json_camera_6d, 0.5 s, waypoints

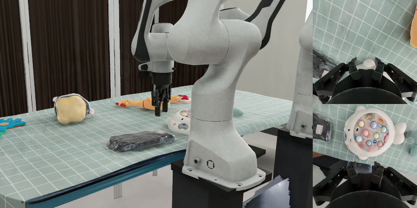R 233 3 1212, -2 97 25, 57 -19 80, 61. L 20 26 1324, -1 97 24, 42 -22 88, 61. Camera 401, 1 -97 -24
{"right": {"position": [0.233, 0.003, 1.212], "rotation": [-0.821, -0.155, 0.549, 0.570, -0.193, 0.799], "gripper": 0.061}, "left": {"position": [0.020, 0.026, 1.324], "rotation": [-0.906, -0.110, 0.408, 0.422, -0.217, 0.880], "gripper": 0.061}}

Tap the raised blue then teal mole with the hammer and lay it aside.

{"right": {"position": [0.266, -0.022, 1.265], "rotation": [-0.880, -0.121, 0.459, 0.475, -0.209, 0.855], "gripper": 0.055}, "left": {"position": [-0.023, 0.005, 1.320], "rotation": [-0.895, -0.113, 0.432, 0.447, -0.213, 0.869], "gripper": 0.085}}
